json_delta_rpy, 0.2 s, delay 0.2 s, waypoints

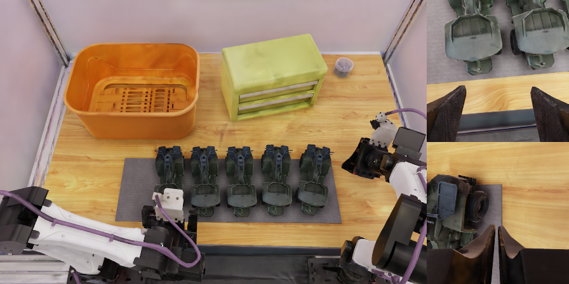R 279 -340 70, 63 29 -71, -2 -92 -40, 3. L 106 130 102, 85 -9 -51, -10 -99 0, 74. Camera -183 21 969, 51 2 -86, 1 -100 -1

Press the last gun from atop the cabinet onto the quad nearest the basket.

{"right": {"position": {"x": 7.6, "y": 12.3, "z": -14.9}, "rotation": {"roll": 0.3, "pitch": -2.7, "yaw": 2.9}}, "left": {"position": {"x": 0.9, "y": 0.7, "z": -0.4}, "rotation": {"roll": -0.1, "pitch": -0.6, "yaw": 0.4}, "grip": 0.88}}
